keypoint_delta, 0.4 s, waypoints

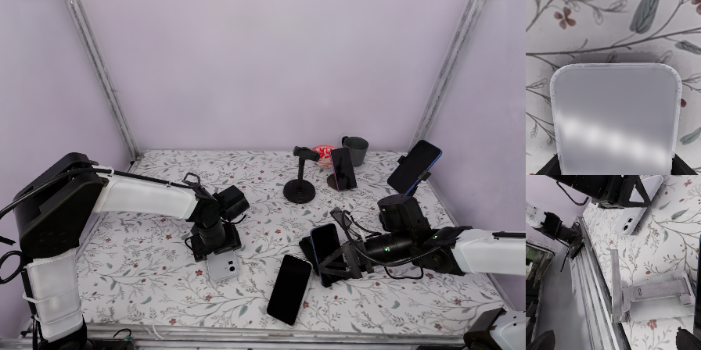R 134 541 333, -91 42 -1, 33 72 61, 93. L -131 644 437, 1 98 20, 95 -7 30, 76. Camera 668, -1 64 77, 100 2 0

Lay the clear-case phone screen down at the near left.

R500501500500496496503503501 L492508499463506501491491510
